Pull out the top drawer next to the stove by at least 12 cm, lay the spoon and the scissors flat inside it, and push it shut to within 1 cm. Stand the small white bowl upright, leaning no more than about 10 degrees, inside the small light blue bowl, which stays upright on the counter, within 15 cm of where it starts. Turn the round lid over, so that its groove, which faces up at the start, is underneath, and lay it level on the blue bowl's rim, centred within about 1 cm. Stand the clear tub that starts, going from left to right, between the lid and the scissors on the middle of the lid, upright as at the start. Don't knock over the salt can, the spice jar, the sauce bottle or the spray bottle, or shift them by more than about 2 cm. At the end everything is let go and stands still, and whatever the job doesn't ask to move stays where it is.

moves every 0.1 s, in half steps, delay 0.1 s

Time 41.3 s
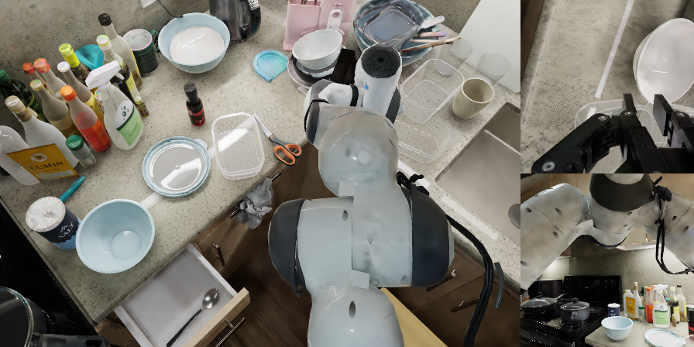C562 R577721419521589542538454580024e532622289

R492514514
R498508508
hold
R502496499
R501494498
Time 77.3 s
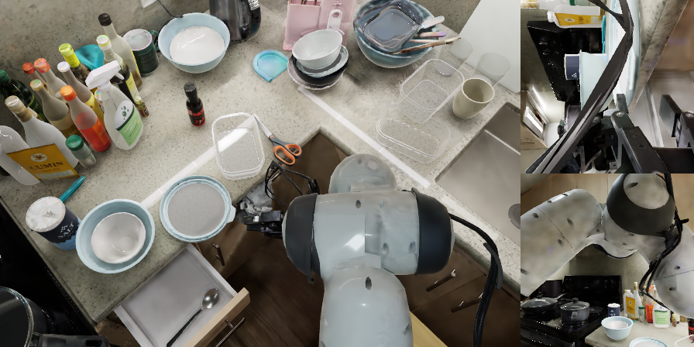C562 R493749343401507515507600497037e538631295

R494486528505512512500
R496482524506508508500
R494482521504508507500
R497484518504508507500
R498484516504508507500
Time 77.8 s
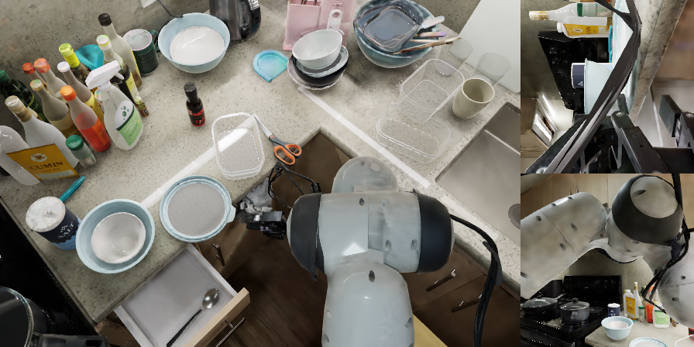C562 R493748345402504518504600498037e539634296

R499488512503506505500
R500492506503504503500
R501496502
hold
hold
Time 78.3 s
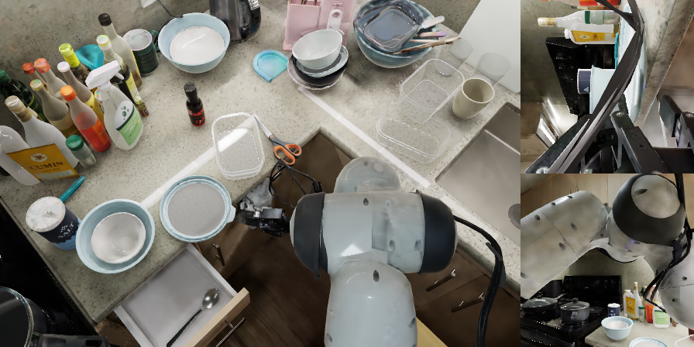C562 R493747347402502520501600500037e540634296

hold
hold
R485502500498500499490
R474502503498500499490
R461504506498500499492
R452508508
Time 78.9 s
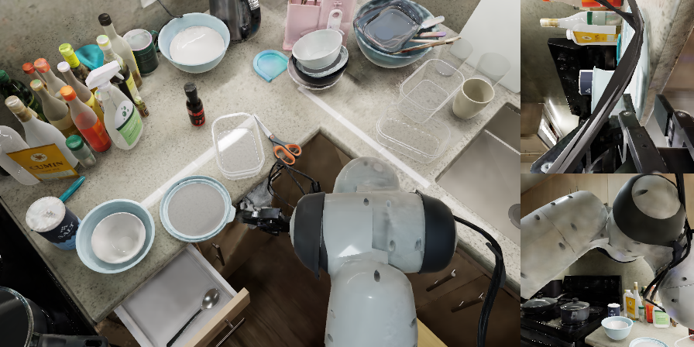C562 R490746347402500521500600500026e540634296

R457512507
R463516506498498493500
R478516504498498493500
R491514504498500493500
R497514503498500493500
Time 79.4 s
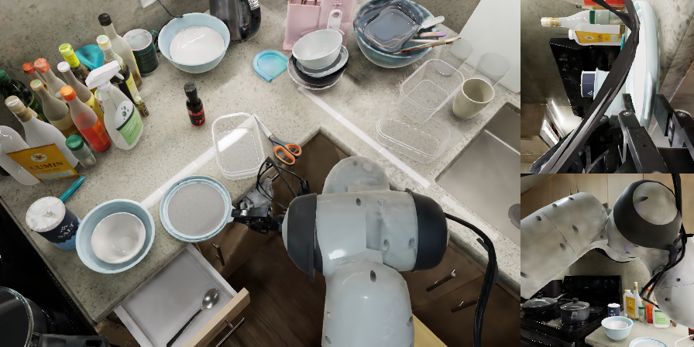C562 R484746348402499520499600500026e538634296

R499514504498500493500
R499514502498500493500
R499514502498500493500
R498510501
R498506501
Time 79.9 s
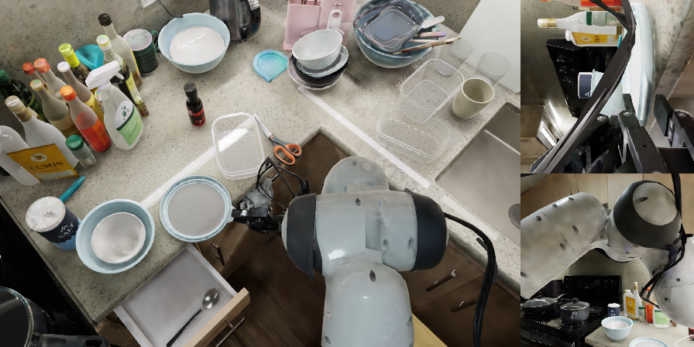C562 R485747348402501521501600500026e537634296

hold
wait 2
R501496502
R503496503
R501496502
R502498501
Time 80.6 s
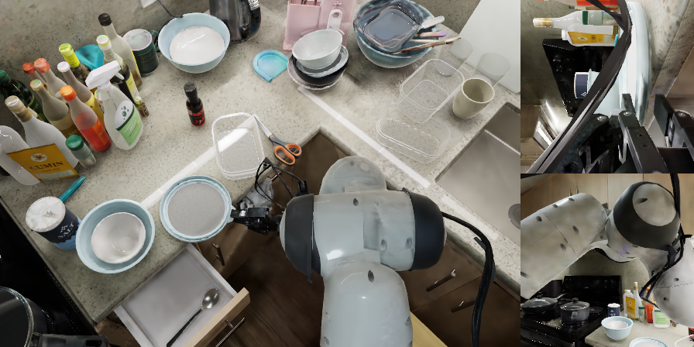C562 R484748349402502521502600500026e537634296

hold
hold
hold
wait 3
R501498498500498500474
R501498498500500500474
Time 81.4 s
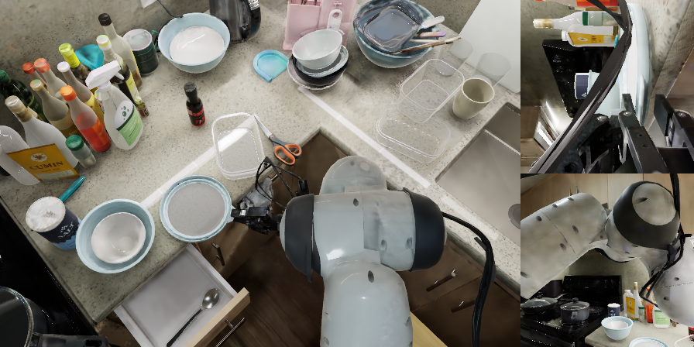C562 R484748349402502521502600499024e537634296

R501498498500500500477
R501500498500500500486
hold
hold
R504480493
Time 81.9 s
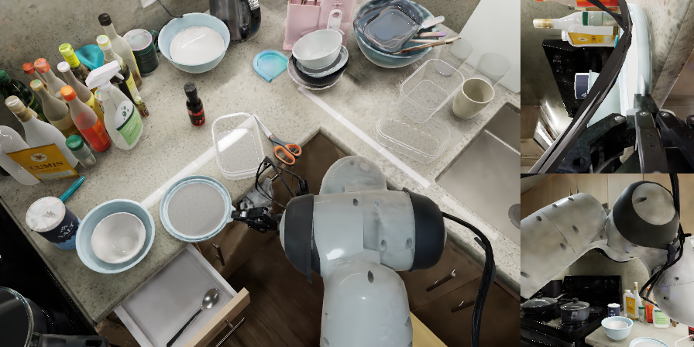C562 R484747349402502521502600499003e537632295

R510460488
R516426481
R522400475
R516398473502498501498
R511406474506498500498
R501414473521496498498
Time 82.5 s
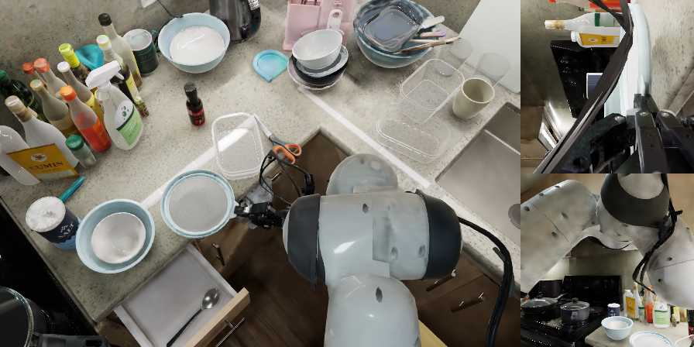C562 R487736348402502522502600500003e537624291

R497422474535496493498
R486414475558496487498
R478404475575496483498
R472406474578496480498
R468412474574496481498
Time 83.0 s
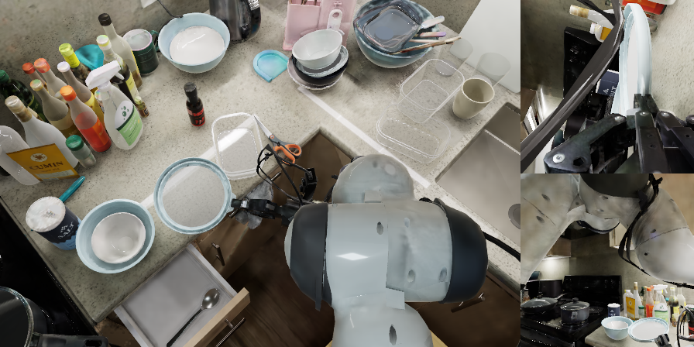C562 R485721346402501521507596528003e537613282

R472432476565498483498
R477450477556500486498
R477462477562500486498
R476466481568502486498
R466464480581502483498
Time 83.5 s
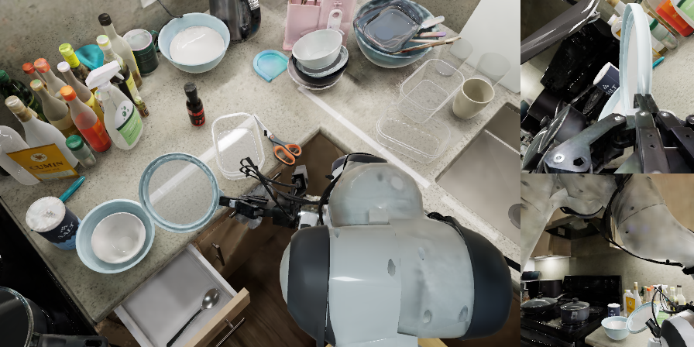C562 R479710342402503519515574566003e535603272

R458462480592502482498
R451462476599500480498
R445462474601500478498
R443468472601500478498
R443472472603502479498
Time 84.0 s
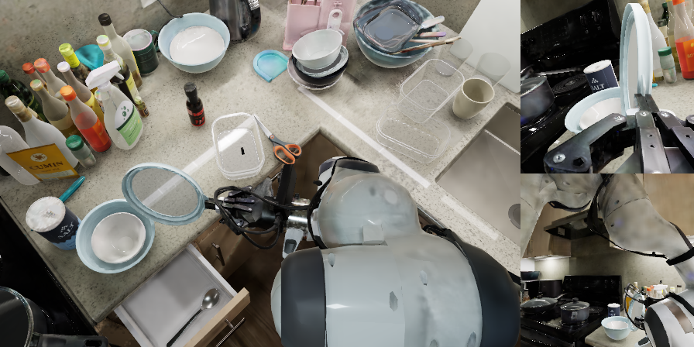C562 R471705338402503519520521596003e532599265

R443482472603502479498
R443490474603502479498
R443500474603500479498
R440506475603500479498
R440514477603500479498
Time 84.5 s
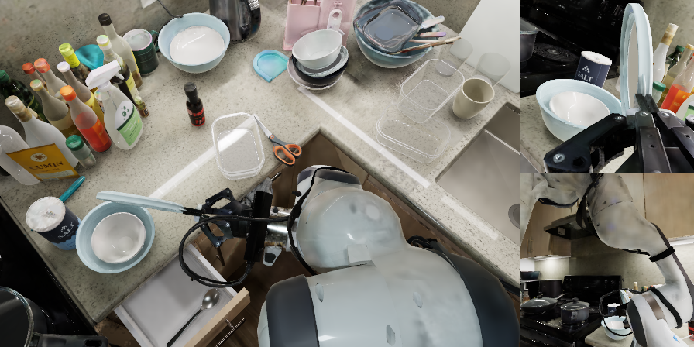C562 R460704332402503521517457589003e528597261

R440520477603500479498
R439526479601500480498
R441530482601500480498
R450534486588500483498
R457536492579500485498
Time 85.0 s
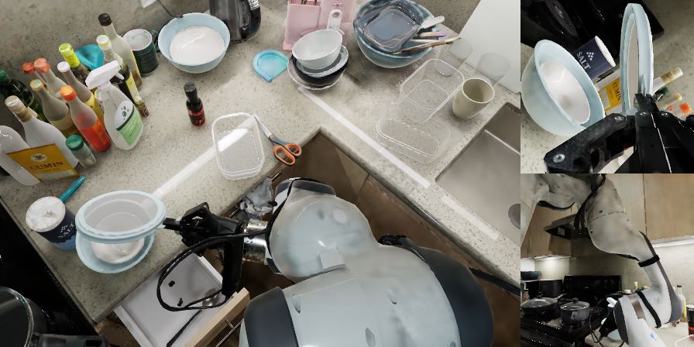C562 R449708326402503521507412546003e524598261

R466536497561500488498
R470536502550500493498
R472552505547496496498
R469570506549492497498
R470568510544492500498
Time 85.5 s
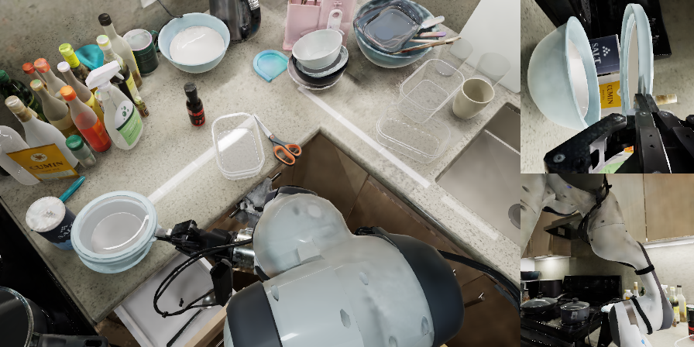C562 R445715323402504520499401515003e520601265

R472562513534492503498
R477542514524494504498e487552561
R482522514515496506498e496536543
R486506513510496507498
R490496514509498507498
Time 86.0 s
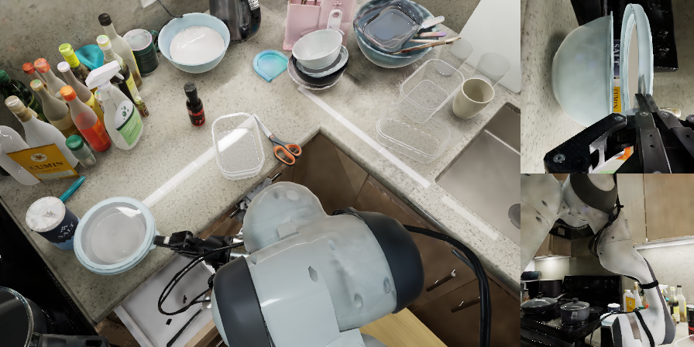C562 R442724323402504518497400504003e517607273

R494494513509498507498
R495494511507498506498
R496498507505498505498
R497502503
hold
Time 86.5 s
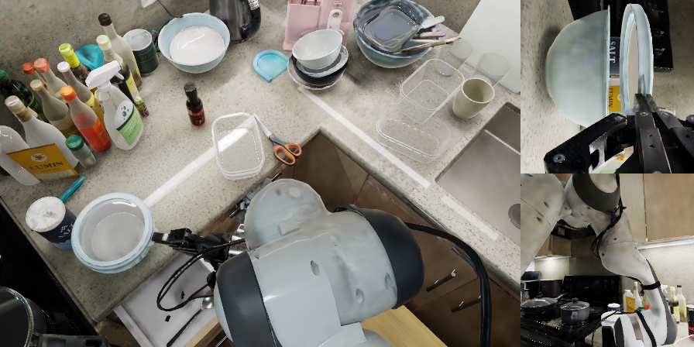C562 R442723325402501518499400501003e518608274

hold
hold
hold
hold
hold
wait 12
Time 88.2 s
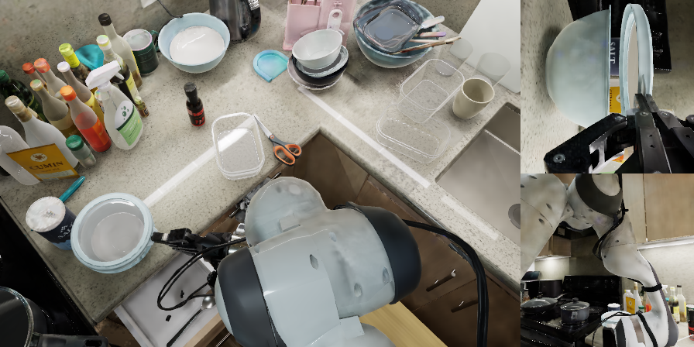C562 R441723325401500517500400500003e518609276

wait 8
R501514502
R501526502
R501536502
R501544502
R501540504
R498532506
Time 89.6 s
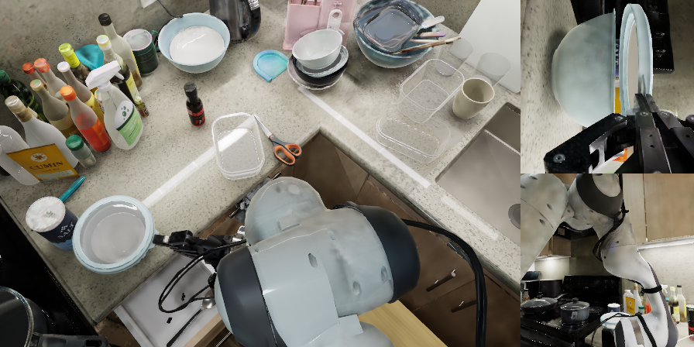C562 R442726324402502517499400502003e517610276

R497522510
R495516511
R495514511505500504498
R495514511505500504498
R495514509
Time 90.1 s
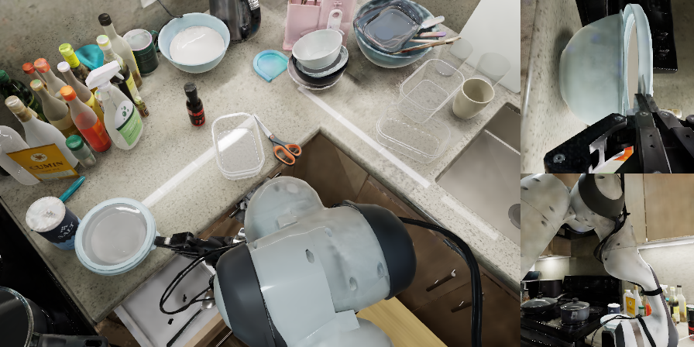C562 R442727324402502517499400502003e517612277

R496510505
R499508504
R501504502
hold
hold
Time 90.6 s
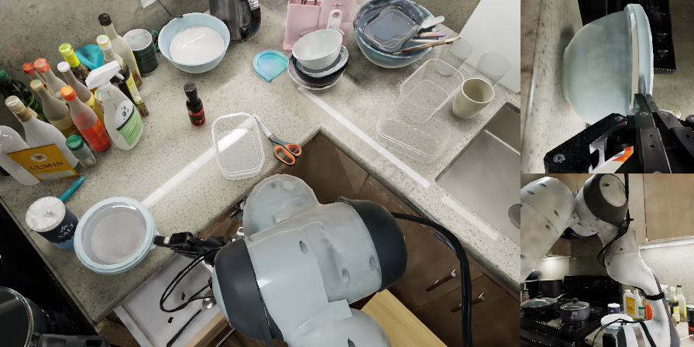C562 R441729325401500517501400500003e516614280

hold
hold
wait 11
R499498498501500498514
R499498498501500498514
R499498498501500498513
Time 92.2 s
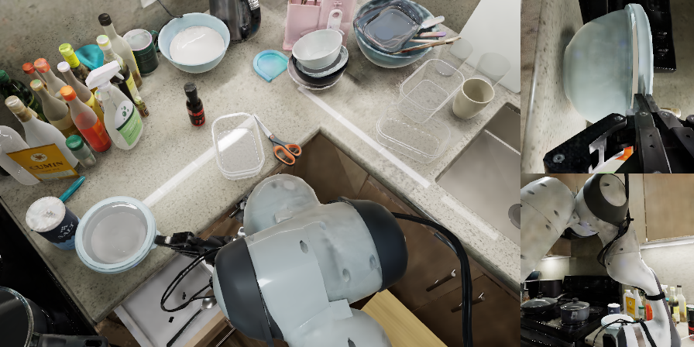C562 R442729325402500517500400500013e516614279

hold
R516500494
R535500493
R549500497
R557496503501498496500
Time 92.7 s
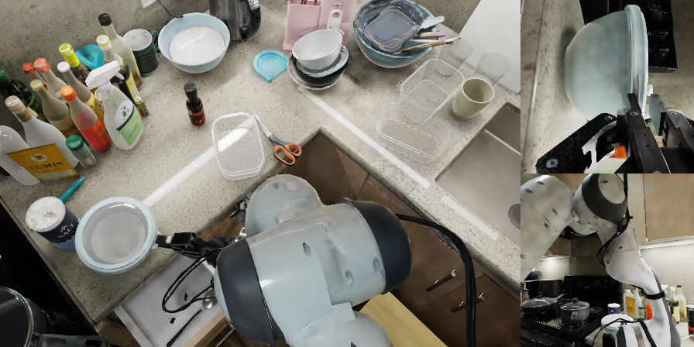C562 R444729325402501518499400501017e517612278

R550486520500496484500
R538478533502494471500
R527464559501490452500
R521450581498488439500
R516440598499486429500
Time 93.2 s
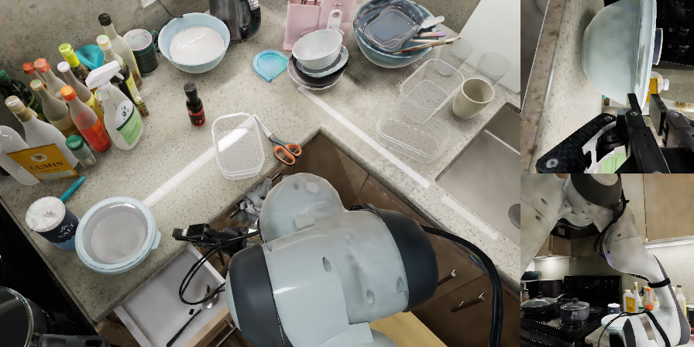C562 R453729331403518516482402500017e521607273

R516434608500486425500
R515442612500488423500
R516454614499488421500
R516476614499490423500
R516492614498490425500
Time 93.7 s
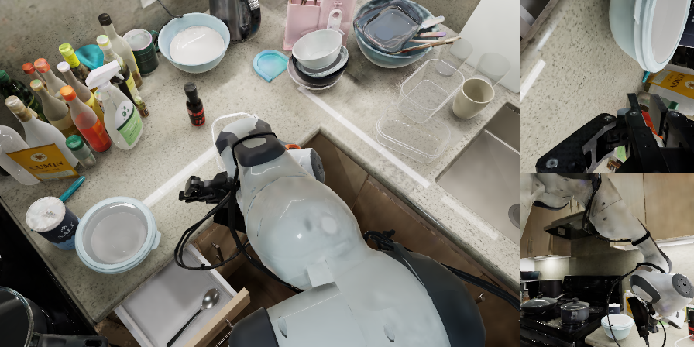C562 R459715351426567509433426495017e521596258

R516512616498490425500
R518526621497490422500
R519542628498490418500
R519552632498490416500
R518558630496490416500
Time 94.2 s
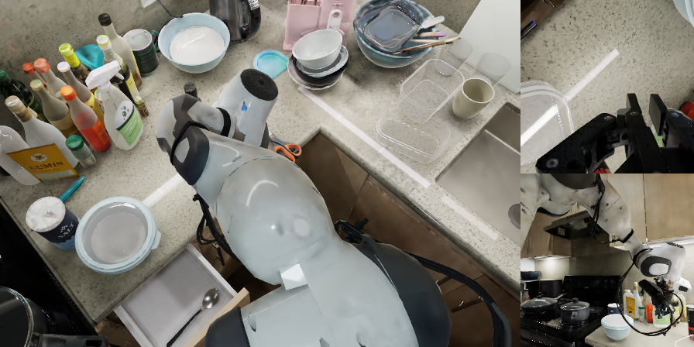C562 R465712370465593507407466488017e514601262

R520558630494490415500
R519556619495492422500
R517550611496492426500
R511546586498494441500
R507540564496496453500
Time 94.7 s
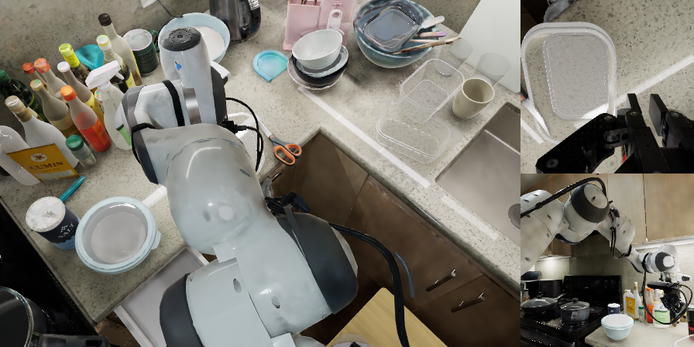C562 R469716387502600506401503484017e501615272

R503532540496498468500
R504526524496498478500
R503520511496498484500
R503520505495498486500
R502520499495498486500
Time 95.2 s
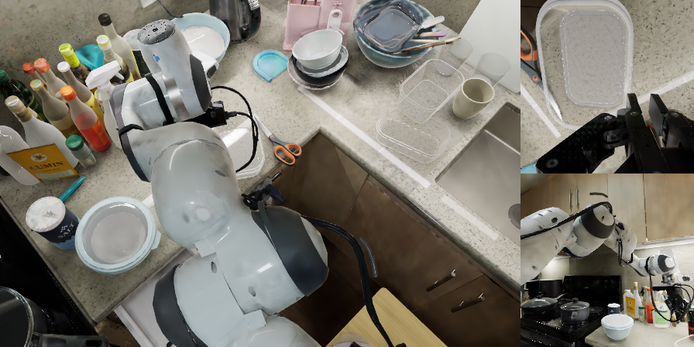C562 R469717394514599506403514483017e496625278

R501522498495498488500
R498520499496500491500
R496514501500500494500
R497506503
hold
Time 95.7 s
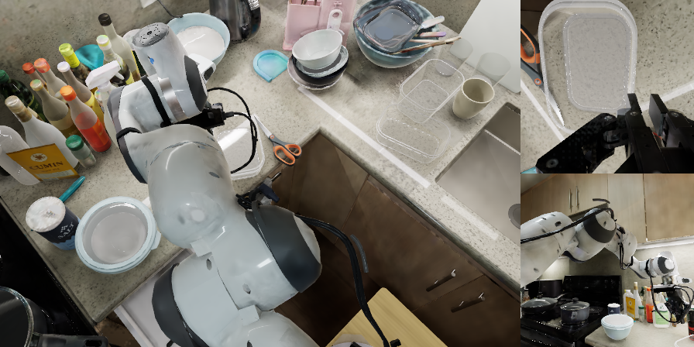C562 R470721394518598504403519482017e495628279

R501494498
R501494498
R501496496
R502498494
R500498494
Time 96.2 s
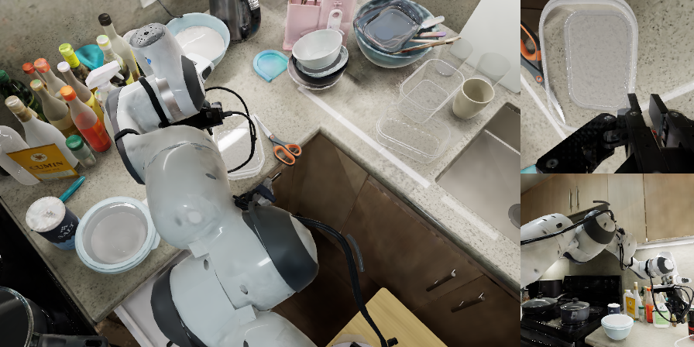C562 R469720394519598505404520482017e494628279

R500498494
R500498494
R500498494
R500498494
R500498494
R500500494
R500500494
R499502496
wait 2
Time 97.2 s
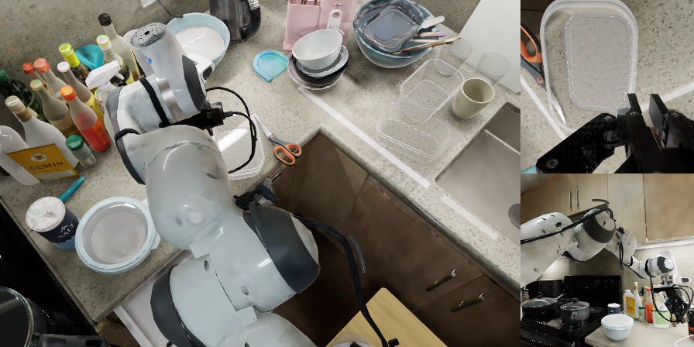C562 R470720393519598504404520482017e495628279

hold
hold
R497500503
R501516504500500500520
R503534503500500500520
R511562505500500500517
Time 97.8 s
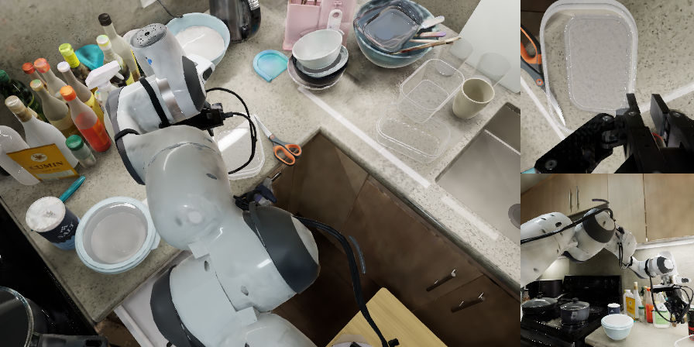C562 R470721393519598504404520482028e494628279

R514588510502500501508
R515600513
R515602514
R510580515
R505558518
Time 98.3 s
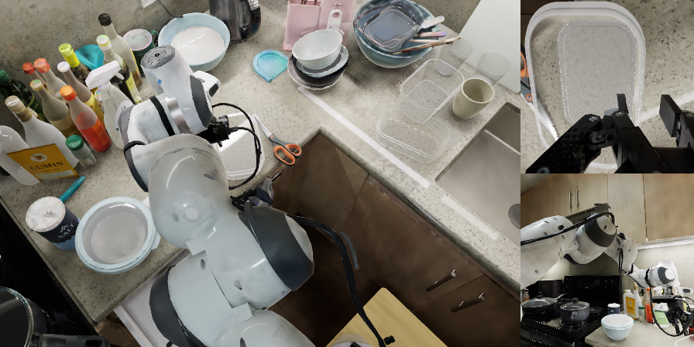C562 R473735392521598504404521483037e493631280

R501534519
R497518518
R497512518
R495510517
R496510515
R496510515
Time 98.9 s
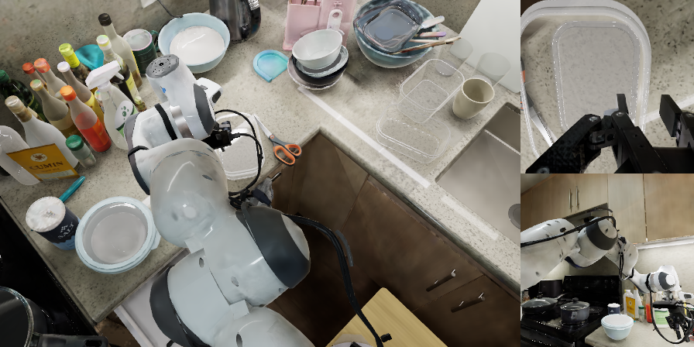C562 R474738392520598504404521483037e493633281

R498510516
R499508512
R497506512
R496502507
R496500505
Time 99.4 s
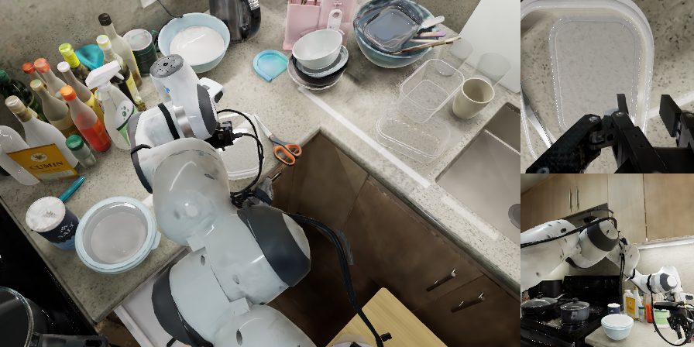C562 R474740393519598504403519483037e493634282

hold
hold
hold
hold
R503498497
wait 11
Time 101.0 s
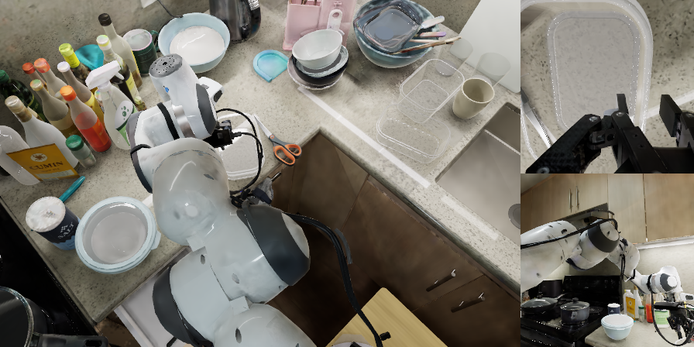C562 R473740394519598505403519483037e493635282

R500498500500500500464
R500498500500500500464
R500498500500500500466
R500498500500500500476
R500498500500500500486
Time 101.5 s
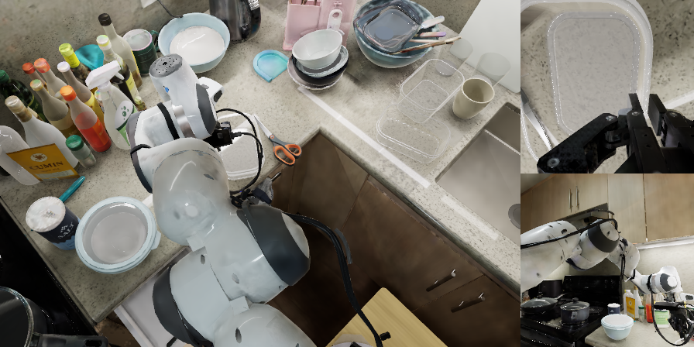C562 R473740394519598504403519483007e493635282

R500498500500500500493
R500478500500500500493
R500458500500500500493
R500418500
R500386500
R496362493
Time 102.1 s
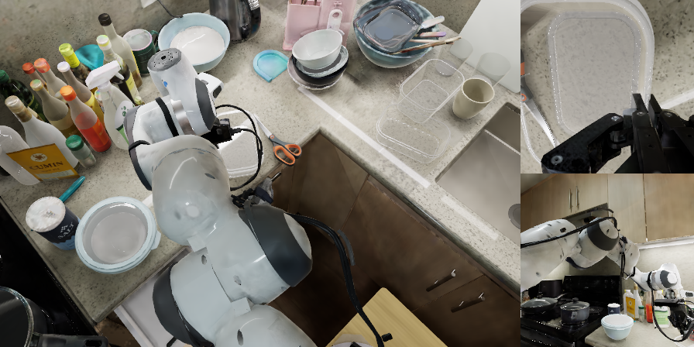C562 R473732394518598504403519483007e494631281

R488352484
R471372461501496498493
R455396444501492496493e506434450
R432434415502490494493e499432437
R414462391502490494493
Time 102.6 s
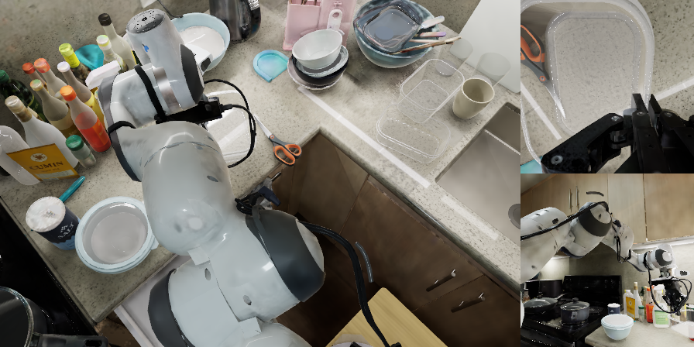C562 R466708389516599504404517479007e495622274

R399482368502490494493
R392488358504490495493
R392488358504490495493
R393488360505490497493
R398486368506490500493
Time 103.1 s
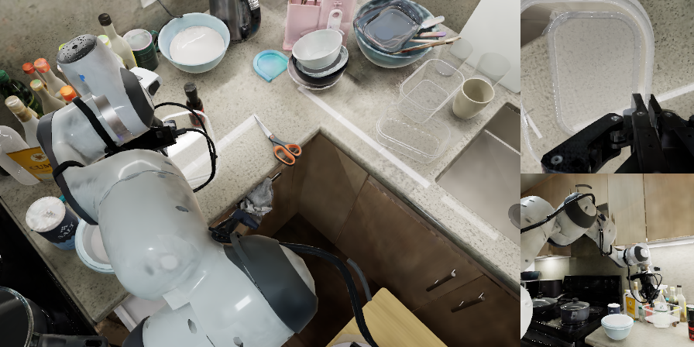C562 R442705364518598504406518470007e491613261

R399486370506490500493
R400486375508490500493
R397486376508490500493
R399486379508490500493
R402486383509490498493
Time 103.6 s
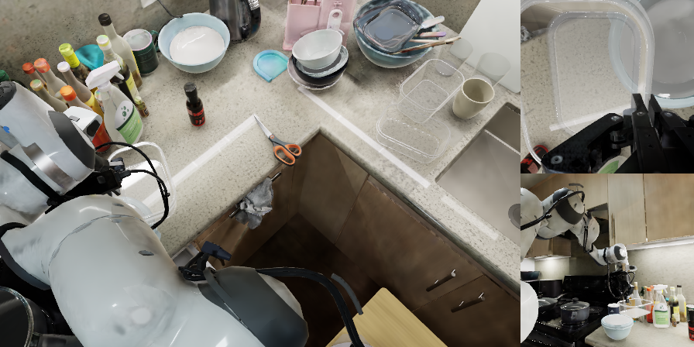C562 R419702339517598505409517462007e489609251

R419490403507492498493
R435492420507494498493e497494481
R460506449507498498493e498498491
R478520473507500498493
R493528494507502498493
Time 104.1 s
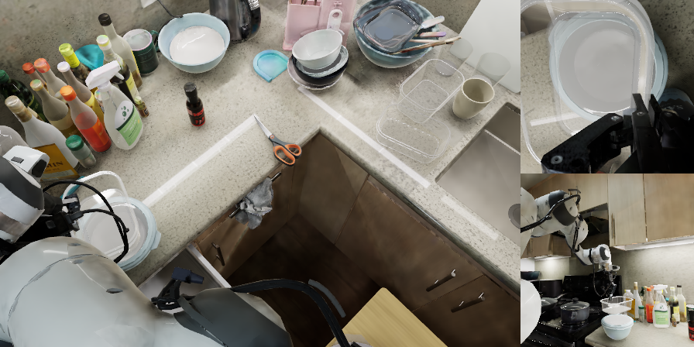C562 R405702322516598507412517456007e487608246

R502536507507504498493
R503532513507504498493
R500526516508504500493
R496518515508504500493
R496512513508502502493
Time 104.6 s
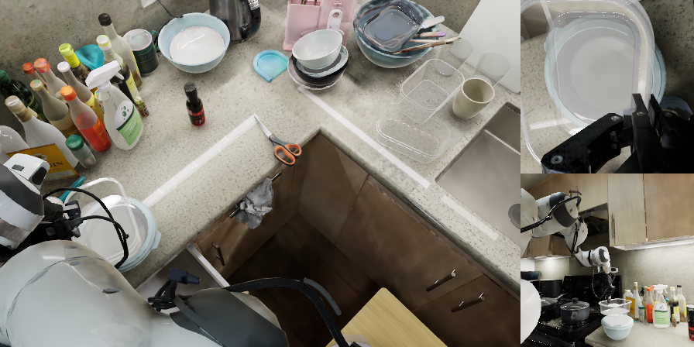C562 R406705321518598506412519456007e487608246

R494510513508502502493
R494510513508502502493
R497510510506502500493
R498508506
R499506504
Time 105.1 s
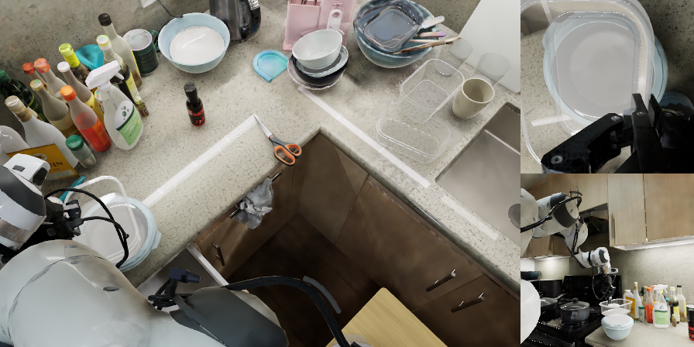C562 R405706322517598509411519458007e486609246

hold
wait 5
R500510500
R500520500
R500532500
R500540500
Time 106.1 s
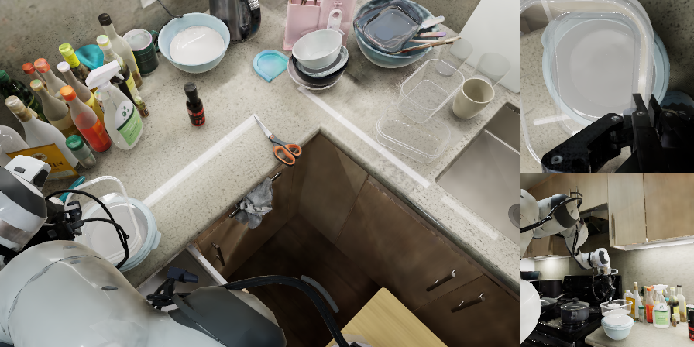C562 R405708323517598510411520458007e486609246

R500538500
R500532500
R500520500
R499510498
R499504498
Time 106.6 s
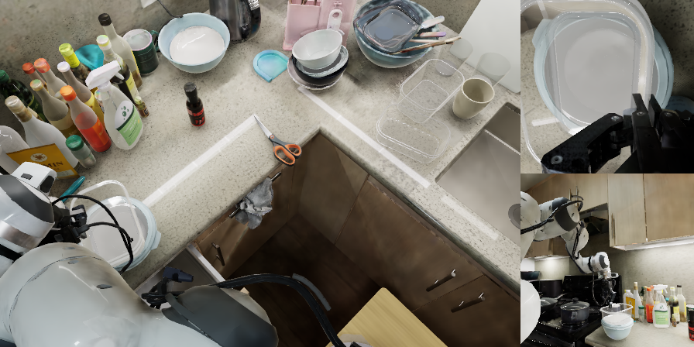C562 R405713323518598510412521458007e484611247

hold
hold
R499500498499502502519
R501500498499502502519
R501500496499502502519
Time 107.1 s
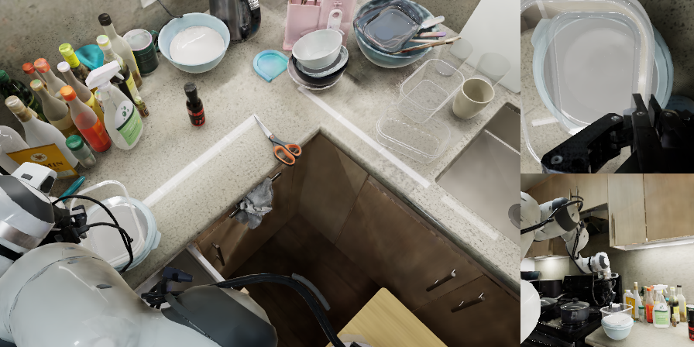C562 R405714323518598510412520458012e484611247

R501500496499500502509
R501500496
R502500494
R502498494
R502498494
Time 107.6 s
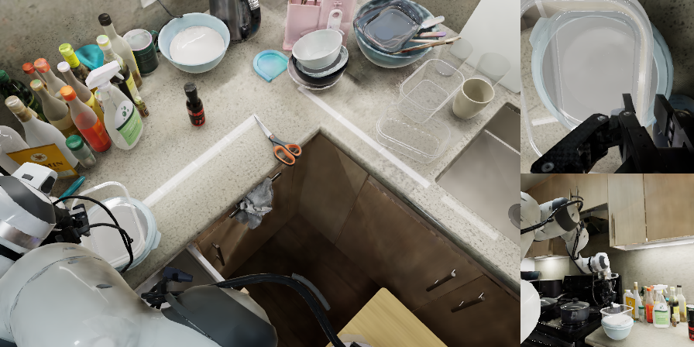C562 R405714323517598510411520458026e484611247

R502496494
R501496496
R499498496
hold
hold
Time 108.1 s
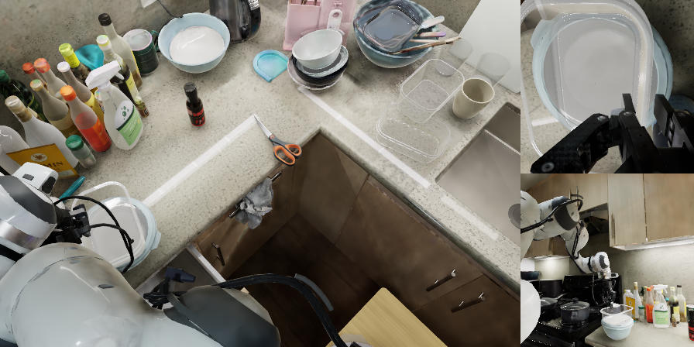C562 R405713323517598510411519458026e485610246

R496482499
R492460498
R494438500
R499422504
R525434522497498497500
R547450540497496497500
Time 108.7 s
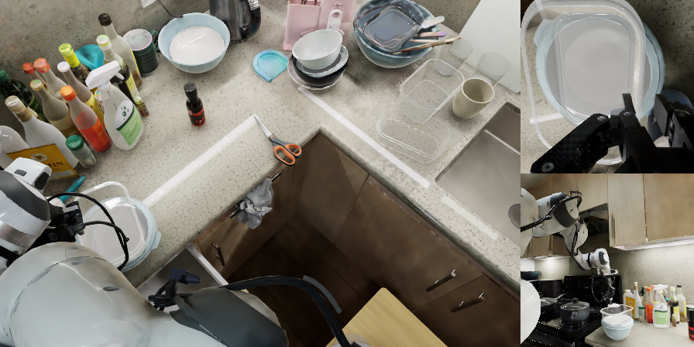C562 R404705322514598510411517458026e488608246

R586474572497492497500
R616492592496490499500
R640502607494488500500
R647504613495488503500
R650502612495486505500
